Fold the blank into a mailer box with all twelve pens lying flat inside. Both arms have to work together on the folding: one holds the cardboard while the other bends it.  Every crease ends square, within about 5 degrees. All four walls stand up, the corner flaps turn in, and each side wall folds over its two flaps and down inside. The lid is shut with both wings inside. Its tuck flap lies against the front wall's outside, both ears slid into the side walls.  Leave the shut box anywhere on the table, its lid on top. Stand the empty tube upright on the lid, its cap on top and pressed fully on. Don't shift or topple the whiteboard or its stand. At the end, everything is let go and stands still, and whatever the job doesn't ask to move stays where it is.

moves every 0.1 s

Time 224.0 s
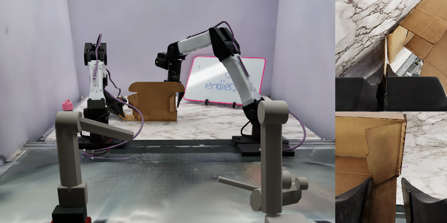C517 R501599593491599513600509504045 L447614599578558477560420498001

R499502502
R499502501
R499502501
R499502501
R499501501
R499501501
R499501501
R499501501
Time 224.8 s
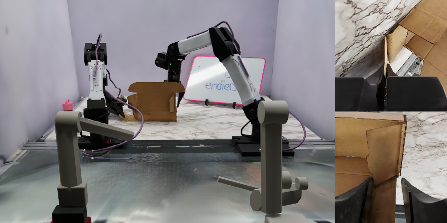C517 R501599593491599513600509504045 L447614599578558477560420497001

R497500502501501500517
R495499503502502500518
R495498513503502500514
R494498523504502500500
R493497530503502502494
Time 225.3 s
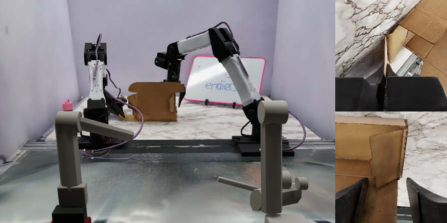C517 R500599596490598515600509503062 L447614599578558477560420497001

R495497533502502502494
R493497522501501502487
R487496510500499502491
R488497500499498501494
R486500496499498502495
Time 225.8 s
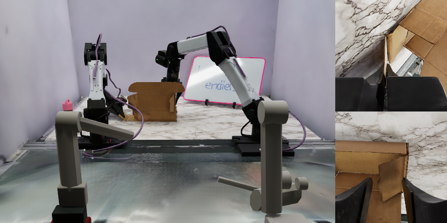C517 R499598605488598518599512500049 L447614599578558477560420497001

R486504494498498502495
R485505493498498502500
R483507493498498503500
R482508494499498504500
R481507495499498504500
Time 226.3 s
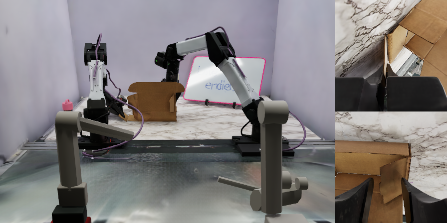C517 R498600605488598518599512500045 L447614599578558477560420497001

R481509495499498504500
R484510494498498503500
R485508493498499503500
R487506493499499503500
R488504493499499503500
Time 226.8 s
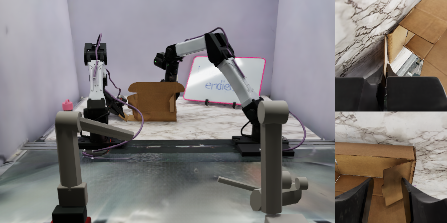C517 R496601605486597518599514501045 L447614599578558477560420497001

R489504492
R489502492
R490501493
R493502495
R498502498
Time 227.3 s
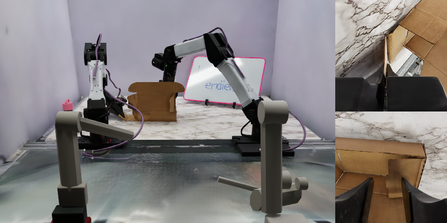C517 R493602603483597517599516502045 L447614599578558477560420497001

R501502500
R502502501
R502502501
R502501502
R502501501
R502501501
R502501501
R502501501
R502501501
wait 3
R508493496498501495500
R516486492497502491500
R522483496499500491510
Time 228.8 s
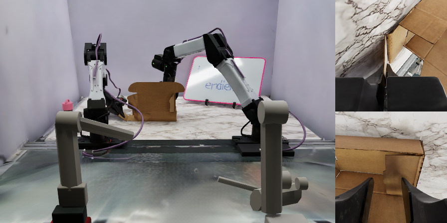C517 R495602602487598514599513501045 L447614599578558477560420497001

R526479503503498493510
R529484506504499493510
R532487507505500491500
R524492509506501493500
R513496512508501495500
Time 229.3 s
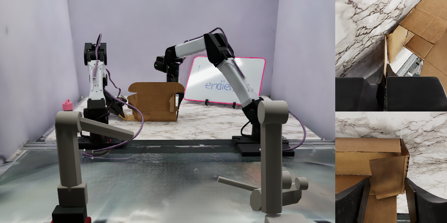C517 R501604602496599514600504500055 L447614599578559477560420497001

R505503510507500498500
R501509510506500501500
R499508510506499502500
R496512510505499503500
R491513510505499505500
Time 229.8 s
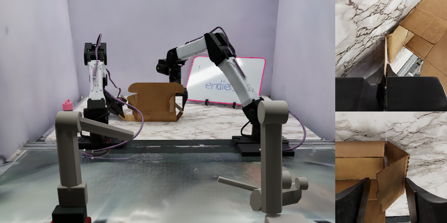C517 R507607602502599514600498500056 L447614599578559477560420496001

R488513511505499507500
R485510511506499508486
R481506510505499509486
R479503510505499510488
R476499508505499511485 L502500499
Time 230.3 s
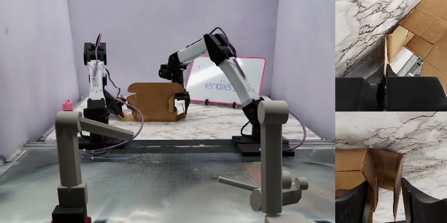C517 R511612602508599514600492500043 L446614599577559477560420496001

R478498506504499511486 L503500499
R477497506504500511478 L503500499
R472494505504499512486 L503500499
R470492505504499513490 L503500499
R467492505504499514500 L503500499
